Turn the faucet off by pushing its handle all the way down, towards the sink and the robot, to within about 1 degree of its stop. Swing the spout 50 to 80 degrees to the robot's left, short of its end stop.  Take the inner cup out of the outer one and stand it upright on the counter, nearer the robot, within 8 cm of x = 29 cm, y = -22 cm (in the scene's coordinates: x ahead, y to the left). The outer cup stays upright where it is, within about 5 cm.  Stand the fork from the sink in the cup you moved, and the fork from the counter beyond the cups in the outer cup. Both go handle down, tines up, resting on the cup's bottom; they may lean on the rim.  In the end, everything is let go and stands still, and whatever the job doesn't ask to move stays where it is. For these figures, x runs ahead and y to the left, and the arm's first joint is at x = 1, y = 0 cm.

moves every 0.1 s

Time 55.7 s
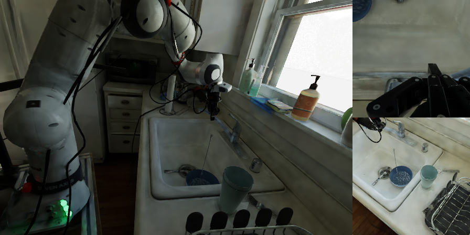C525 R564591448520598504482500598000e468485370

hold
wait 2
R500499486500499501500
R499496471499499502500
R498494457498498502500
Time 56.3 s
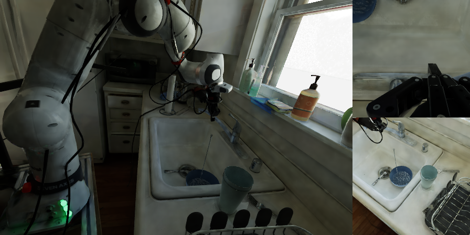C525 R564591444520598503481501598000e467484369

R497491450498499503530
R494490449499499503530
R491489450499499504527
R489489452499498504517
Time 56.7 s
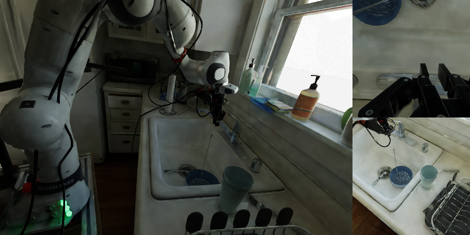C525 R564589429518598500480504598026e464479363

R489489452499498504508
R489489452499499504500
R489488452499499505500
R489488452499499505500
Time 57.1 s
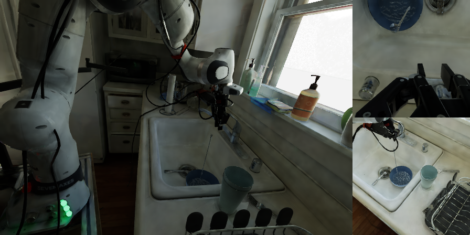C525 R563586414516599497478506597030e459475357

R490488453499499505500
R490488453499499505500
R490489453499499505500
R490489454500499505500
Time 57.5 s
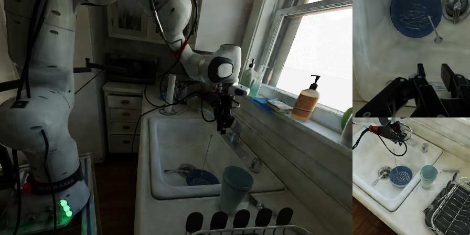C525 R562583399514599495477508597030e454472352

R491489454500499505500
R491490454500499504500
R491490455499499504500
R491491455499498504500
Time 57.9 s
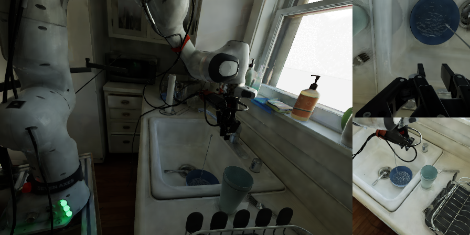C525 R560580384511599492476510597030e450469348

R491492456499498505500
R492492455500499505500
R493493455500499504500
R494494455500499504500
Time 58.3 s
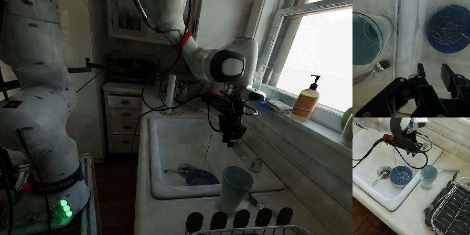C525 R558579369508599490474512596030e447468345

R494495458500499504500
R495496471500499503500
R496497476501499503500
R496497480501499503500
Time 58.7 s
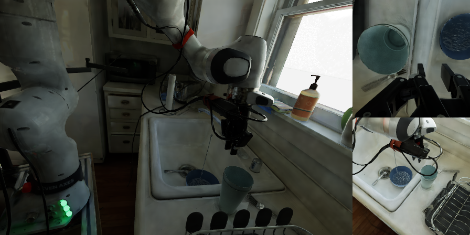C525 R557578358506599489473513596030e444467343

R497497481500499503500
R498497483
R498497486
R499497489
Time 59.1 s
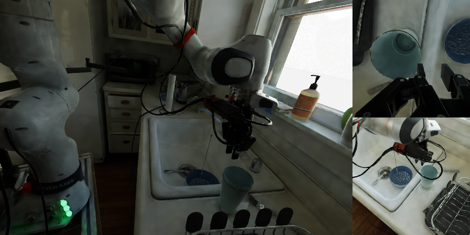C525 R556578353505599488473513595030e444467342

R499497490
R499497490
R499497490500499502500
R500497490
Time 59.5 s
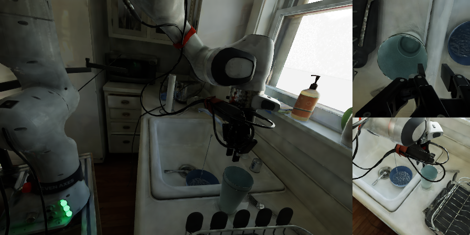C525 R556578350505599488473513595030e443467342

R500497494
R501497496
R501497498
R501497499
R501497499
R501497499
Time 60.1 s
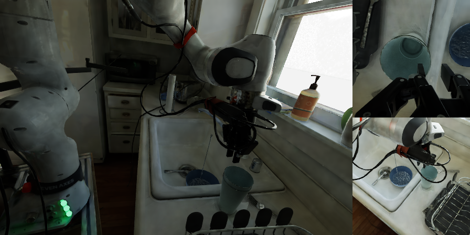C525 R555578349504599488472513595030e443467342

R501497499
R502498500
R503498501
R503499501
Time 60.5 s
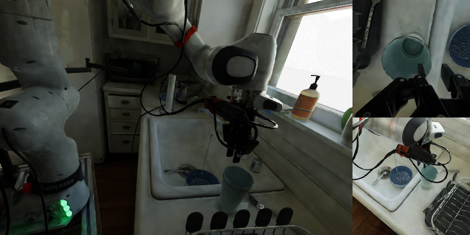C525 R555577348504599488472513595030e443467341

R502500502
R502501502
R501502502
R501502502
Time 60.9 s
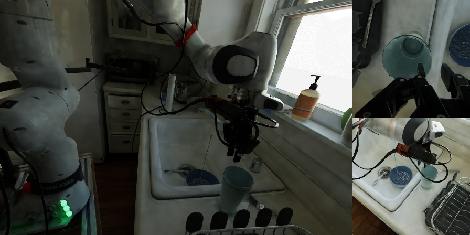C525 R556577348504599488472513595030e443467342

R501511501
R502518501
R502522500
R503523500
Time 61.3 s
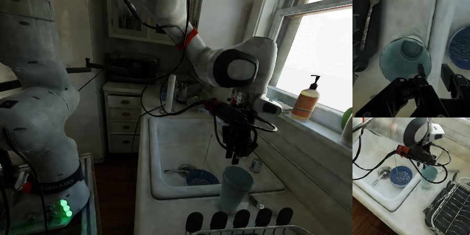C525 R555580348502599488472512595030e445467342

R505521500
R504518500
R504516500
R503515500
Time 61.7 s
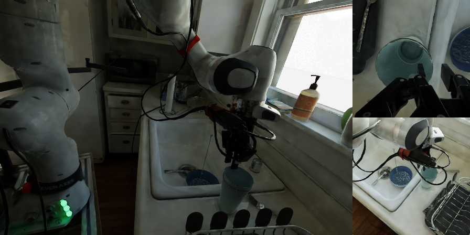C525 R556584348501599488471512595030e448468342

R503514500
R502513500
R502511500
R502508500
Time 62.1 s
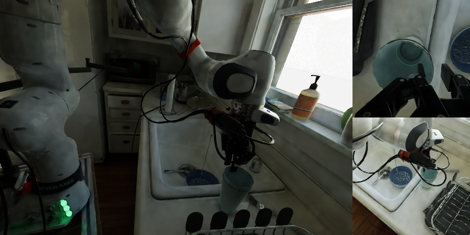C525 R556587348501599488471512595030e449468342

R502506500501500497500
R502504500501500497500
R502504500501500497500
R500504500
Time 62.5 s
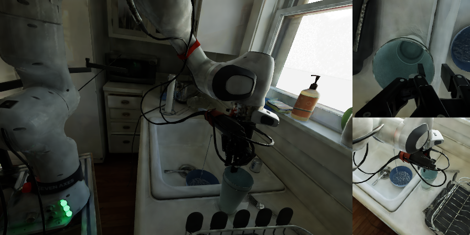C525 R557588348502599488471512595030e449469342

R499502500
hold
hold
R499498500
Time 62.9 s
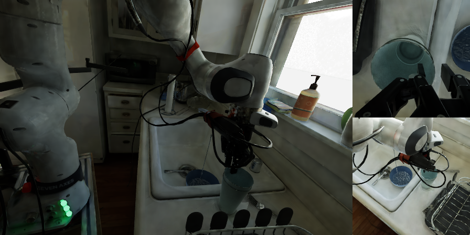C525 R557589348503599489471512595030e449469342

R499498500
R499498500
R499498500
R499498500
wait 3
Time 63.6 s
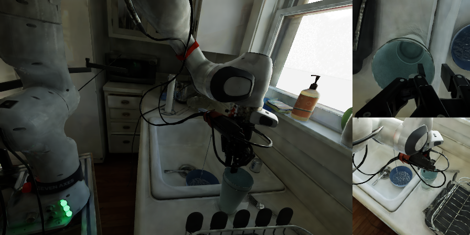C525 R556588348504599489471512595030e449468342

hold
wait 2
R500500500499501500470
R500500500499501500470
R500500500499501500473
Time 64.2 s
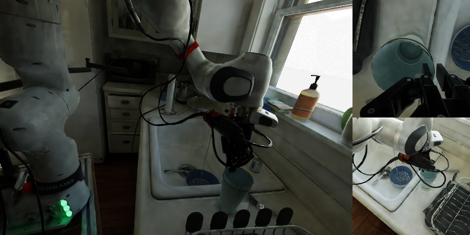C525 R556588348504599489472512595011e448468342

R500500500499501500483
R500500500499500500493
hold
hold
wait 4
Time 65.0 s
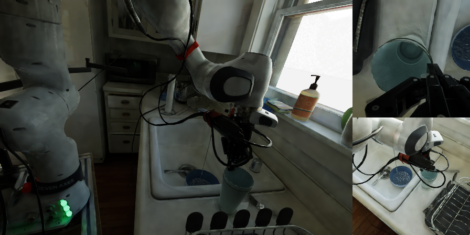C525 R556588348504599489472512595003e448468342

hold
R500496500
R500492500
R500481500
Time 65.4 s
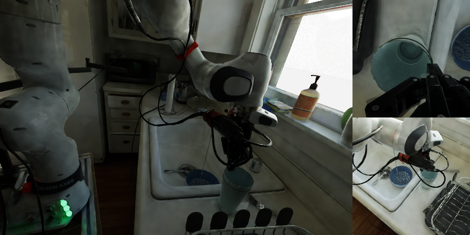C525 R556588348504599488472512595003e448468342

R500470500
R500453500
R501439500
R501430501
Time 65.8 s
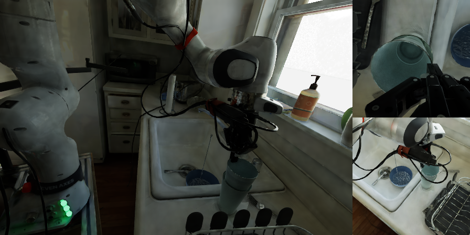C525 R556576348504599487473513595003e443467342

R501427501
R500434502
R501443503
R501464503502498502497
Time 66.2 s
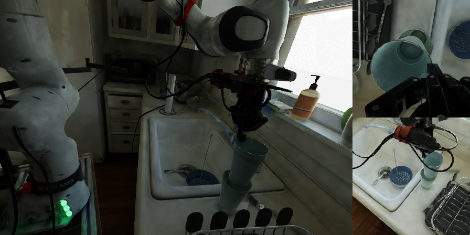C525 R556557347505599486474514596003e436465340

R502481504502497502497
R503494504502497502497
R503500505502497502497
R503500505502497502497
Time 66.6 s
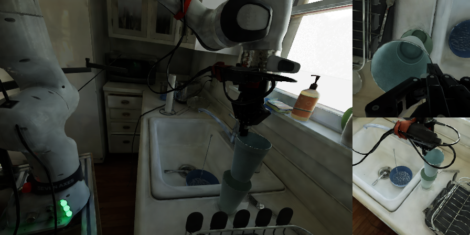C525 R556554347505599486474515596003e435465340

R503500505502497502497
R503500505503498502497
R504500505503499501497
R503500503
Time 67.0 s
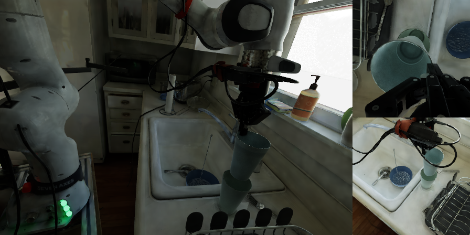C525 R556554348504599488472513595003e436465340

R502500500
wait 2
R500500498
R500500498
R500500498
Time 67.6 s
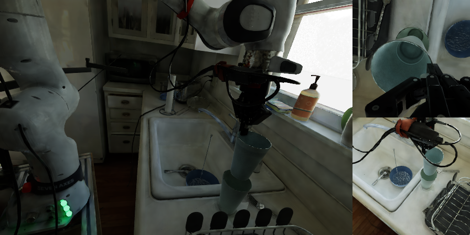C525 R557554348503599489472512595003e437465341

hold
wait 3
R485500496
R471500491500501500497
R457500487
